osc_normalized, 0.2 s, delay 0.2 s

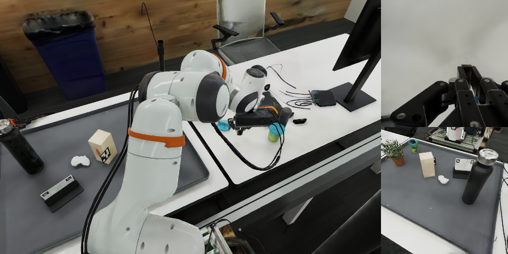R 385 -553 37, 3 -1 -100, 41 91 0, 12. Camera -203 -9 892, 61 -30 -73, -44 -90 0

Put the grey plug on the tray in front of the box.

[0.003, 0.000, -0.008, 0.000, 0.000, 0.000, 0.99]
